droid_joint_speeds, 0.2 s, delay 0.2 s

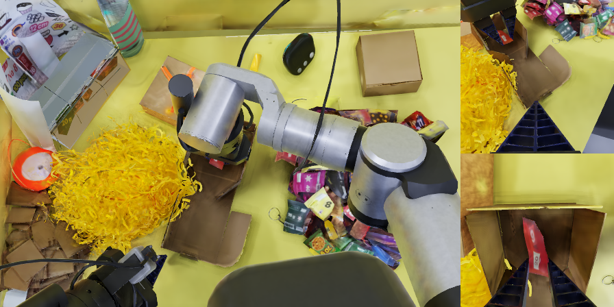R joints -72 -13 67 -59 -66 78 -5, 367 16 30, 0 0 -100, -42 -91 0, 28. L joints 35 40 -6 -138 62 49 141, 192 137 99, 39 -63 -67, -85 -52 0, 0. Camera 146 26 1122, 20 -3 -98, -15 -99 0

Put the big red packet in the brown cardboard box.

[0.02, 0.04, 0.01, 0.11, 0.02, -0.06, -0.06, 0.86, 0.00, 0.00, 0.00, 0.00, 0.00, 0.00, 0.00, 1.00]
